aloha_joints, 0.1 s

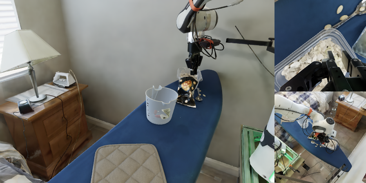R joints -10 14 -40 -122 9 127 -32, 357 -405 90, -8 7 -99, 37 93 3, 21. Camera 202 590 432, 41 -80 -43, -89 -45 -1
[-0.168, 0.249, -0.693, -2.125, 0.162, 2.215, -0.567, 0.24]

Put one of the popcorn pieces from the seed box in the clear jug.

[-0.169, 0.334, -0.694, -2.087, 0.188, 2.217, -0.490, 0.25]
